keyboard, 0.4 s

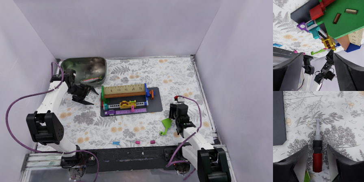R 258 936 363, 0 62 78, 100 -1 1, 40. L -256 813 393, 39 92 10, 34 -24 91, 61. Camera 966, 1 88 48, 100 -1 0

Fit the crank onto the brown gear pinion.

R> f10 s2 k1 x1
